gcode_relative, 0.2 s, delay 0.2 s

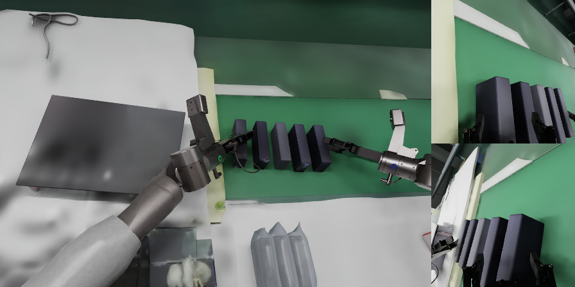R 530 -257 29, 57 71 -41, 16 -59 -79, 69. L 555 11 29, 61 -61 -50, -13 -70 71, 70. Camera 149 197 682, 50 -15 -85, -8 -99 13

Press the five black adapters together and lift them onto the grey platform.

T1 G91 G1 X0.7 Y15.3 Z-0.4 A0.0 B0.0 C0.0 S70.1
T2 G91 G1 X-1.4 Y-15.0 Z-0.1 A0.2 B-0.2 C-0.1 S70.1
